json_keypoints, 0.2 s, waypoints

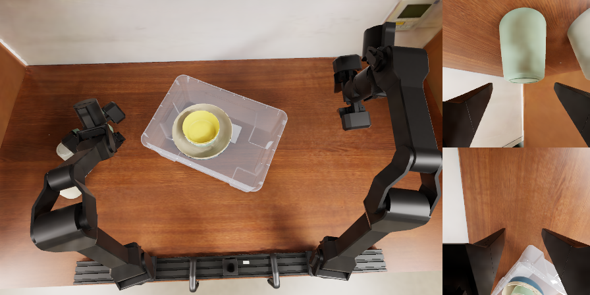R 424 -313 215, 29 -5 -96, -96 -8 -28, 50. L 440 442 98, 59 57 -57, -69 72 1, 86. Camera 66 28 794, 36 -1 -93, -3 -100 0
{"right": {"points": [389.9, -306.8, 329.5, 457.4, -310.1, 224.4, 390.9, -315.6, 204.9]}, "left": {"points": [369.8, 373.2, 167.3, 403.5, 479.9, 98.7, 477.1, 403.6, 98.0]}}

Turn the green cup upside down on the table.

{"right": {"points": [389.7, -306.8, 329.3, 457.2, -310.1, 224.3, 390.9, -315.7, 204.8]}, "left": {"points": [369.3, 373.5, 183.3, 403.3, 480.1, 114.8, 476.8, 403.7, 114.5]}}
